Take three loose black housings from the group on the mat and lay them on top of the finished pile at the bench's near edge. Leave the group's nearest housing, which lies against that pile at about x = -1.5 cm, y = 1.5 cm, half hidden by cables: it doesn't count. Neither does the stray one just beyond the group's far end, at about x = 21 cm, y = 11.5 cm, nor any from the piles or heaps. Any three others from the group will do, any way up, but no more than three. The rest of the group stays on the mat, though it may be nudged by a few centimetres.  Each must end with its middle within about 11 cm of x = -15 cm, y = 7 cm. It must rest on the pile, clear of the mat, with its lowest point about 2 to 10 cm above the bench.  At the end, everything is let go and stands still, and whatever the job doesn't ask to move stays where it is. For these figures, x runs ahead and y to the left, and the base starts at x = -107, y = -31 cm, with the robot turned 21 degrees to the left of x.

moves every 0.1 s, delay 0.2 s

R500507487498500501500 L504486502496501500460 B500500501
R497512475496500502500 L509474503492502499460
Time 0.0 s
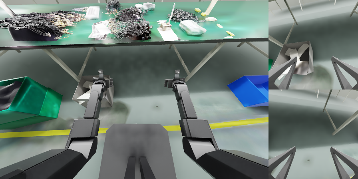C561 R579632350512554583599484496099e582608231 L436631349490553585599514503099e432608231

R497517467495500502500 L511457510496503499460
R498513469496500502500 L512452513497503499476
R498509471496500503500 L511456509495503500492
R498508473497500503500 L510460508496504500500
R499510471497500502500 L510459508496504499500
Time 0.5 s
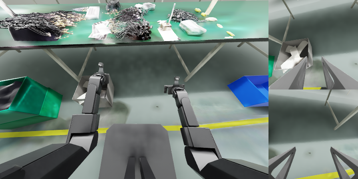C561 R578640337510563577599486498099e582608222 L439621349493566574599513498041e432607238

R499512470496500502500 L510460507494503499500
R500511471496500502500 L511460508496503500500
R500511471496500502500 L512460509496503500500
R500511471496500502500 L513462507493504499500
R500510472496500502500 L513462508495504499500
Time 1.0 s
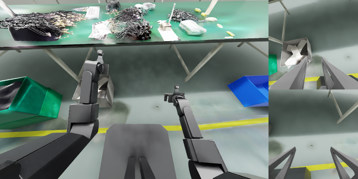C561 R577649321508570571600490499099e582607210 L443605352496576565599511492040e429602251

R501511471496500502500 L512461508496503499500
R501510471496500502500 L514464505493503498500
R502511471496500501500 L498465505494504508500e408407546
R502511472496500501500 L495463506495504509500e441408542
R501512471496500502500 L514467503492506502500
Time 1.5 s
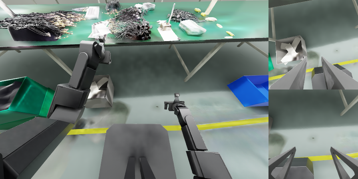C561 R576657305505577564600494500099e582605199 L450589355504585552599503487040e413584270

R501510473497500501500 L513470503493506504500
R502512470496500501500 L507469505492503502500e491434526
R501512471496500502500 L501471505491501502500e494434521
R502511474496500501500 L497471509494500503500
R503507484 L498484506496499502500
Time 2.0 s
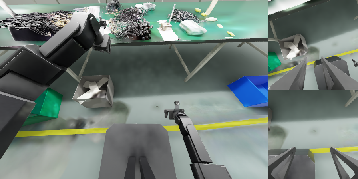C561 R576665290502582557600497501099e582602189 L456572356507592539597502477040e398547286

R503505488498500500500 L500490503495499501500e502473507
R503505488498500501500 L503493500493501500500e503472507
R503507485498501501500 L500484505497500501500
R504507486498501500500 L499485505498499500500
R503506489 L501494502496500500500e503479504
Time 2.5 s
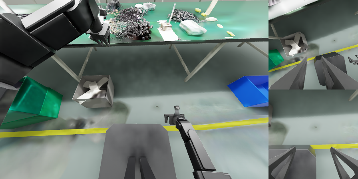C561 R575668282500585553600499502099e582599184 L457562358506595531597502476040e398529291

R502505492498500500500 L501496501496500501500e503478503
R502505492 L499492503
R502504492499501501500 L501493502498500500500
R502505490 L501496500496500500500e503481502
R503505492498500500500 L502496501e504477502
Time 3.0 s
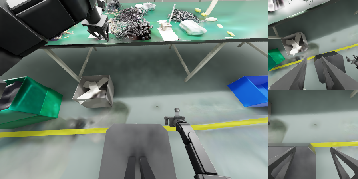C561 R575670278500586551600500501099e582598182 L457558359506596529597501475040e399520292

R503503495 L498495503
R503500499
R503500500 L500503500
R502500500 L500503500
R502500500
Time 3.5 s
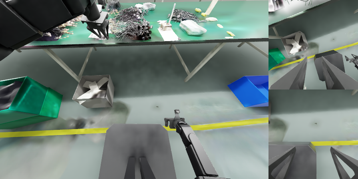C561 R575671276499587550600500501099e583598181 L457556359506596527597501475040e400515292

R502500500
R502500499
hold
hold
hold
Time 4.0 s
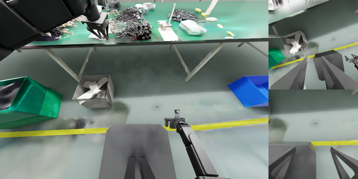C561 R576671276499587549600500501099e583598181 L457556359506596526597501475040e400515293

B504497500
B509495500
B513493500
B517491500
B519491500
B519490500
R500499502 B519490500
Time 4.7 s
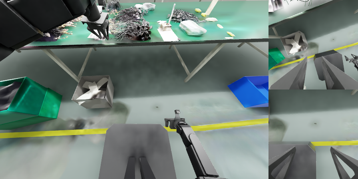C560 R576668276500587549600500499099e581594181 L459553362506596526596501473040e400511297

B519490500
B519490500
B519491500
B519491500
B519491500
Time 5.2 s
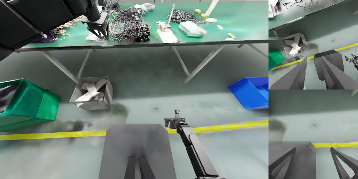C559 R576667278501587549600500498099e580593184 L460551366507596525596501472040e401510301

B519490500
B519490500
B519490500
B519490500
B519490500
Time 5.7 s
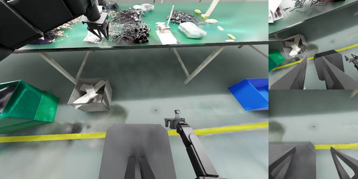C560 R577670274500587549600500499099e581596179 L459554360506596526596501473040e401513295

B519490500
B519490500
B519491500
B519491500
B519491500
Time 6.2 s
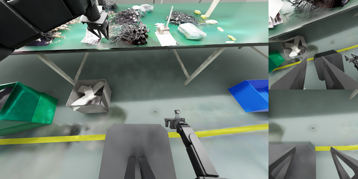C560 R577670275500587549600500499099e581596181 L459555362506596526596501473040e401513296

B519490500
B519490500
B519490500
B519490500
B519490500
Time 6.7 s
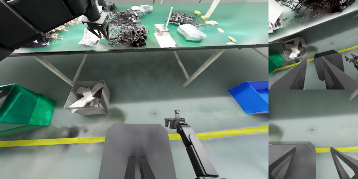C560 R576668275500587549600500499099e581594181 L459552362506596525596501473040e400511297

B519491500
B519491500
B519491500
B519490500
B519490500
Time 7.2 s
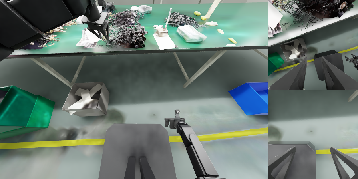C559 R578670278500587549600500500099e583596184 L460554364506596526597501474040e402513298

B519490500
B519490500
B519490500
B519490500
B519490500
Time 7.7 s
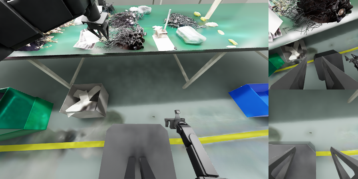C560 R579670277500587549600500500099e584596182 L462554363506596526596501474040e403513297

B519491500
B519491500
B519491500
B519490500
B519490500
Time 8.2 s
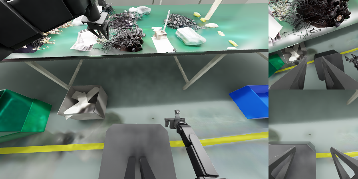C560 R576669277500587549600500499099e581595182 L459554364507596525596501473040e401513298

B519490500
B519490500
B519490500
B519490500
B519491500
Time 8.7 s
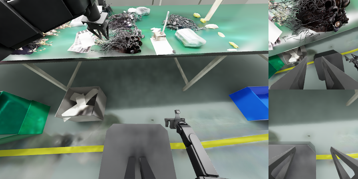C560 R577668273500587549600500500099e582594179 L460552359506596526596501474040e401511294

B519491500
B519491500
B519490500
B519490500
B519490500
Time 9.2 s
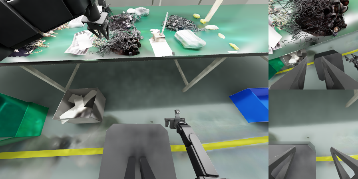C560 R576669277500587549600500500099e581595182 L458554363506596526596501474040e400512297

B519490500
B519490500
B519490500
B519491500
B519491500
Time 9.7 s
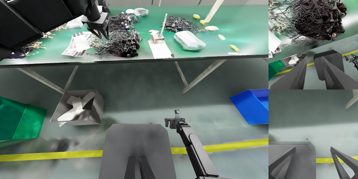C560 R579671278500587549600500500099e584597183 L461556363506596526596501474040e403514298

B519491500
B519490500
B519490500
B519490500
B519490500
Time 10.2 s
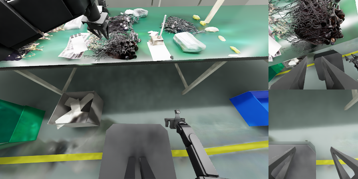C561 R579672276500587549600500501099e585598182 L461556361506596526597501475040e403515295

B519490500
B519490500
B519491500
B519491500
B519491500
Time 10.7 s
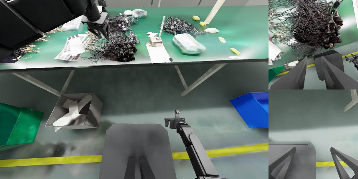C560 R578668276500587549600500500099e583594182 L460553362506596526597501474040e402511296

B519490500
B519490500
B519490500
B519490500
B519490500
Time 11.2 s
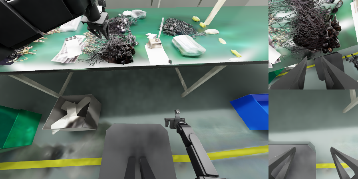C560 R581668277500587549600500501099e587595183 L462553362506596526597501475040e404512296

B519490500
B519490500
B519491500
B519491500
B519491500
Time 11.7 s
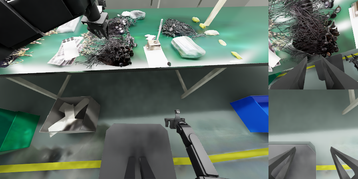C560 R578671275500587549600500499099e582597180 L460556361506596525596501473040e402514296

B519490500
B519490500
B519490500
B519490500
B519490500
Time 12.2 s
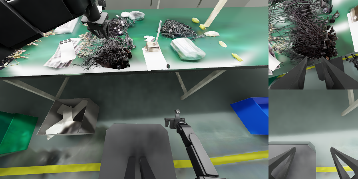C560 R577666276500587549600500499099e582592181 L460551362506596526596501474040e401509297

B519490500
B518491500
B518491500
B518491500
B519490500
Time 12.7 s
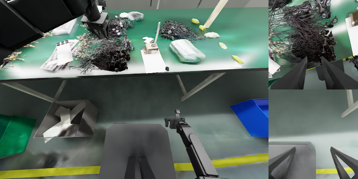C560 R576668276500587549600500500099e581594181 L458552362506596526596501474040e400511296

B519490500
B519490500
B519490500
B519490500
B519491500
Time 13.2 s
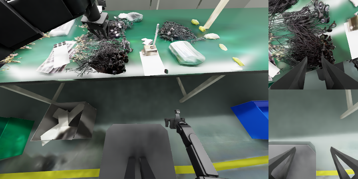C560 R578669273500587549600500499099e582595178 L460554359506596525596501474040e402512293

B519491500
B519491500
B519490500
B519490500
B519490500
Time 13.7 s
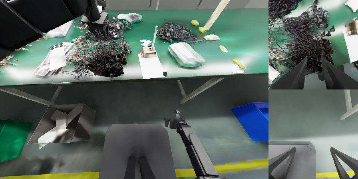C560 R578668277500587549600500500099e583594182 L460553363506596526596501474040e402511297

B519490500
B519490500
B519490500
B519490500
B515493500
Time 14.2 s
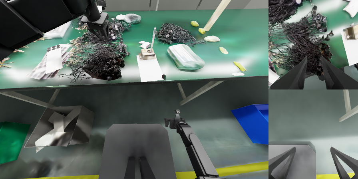C560 R578669275500587549600500499099e583595180 L461553361506596525596501474040e402512295

B510495500
B506497500
hold
hold
hold
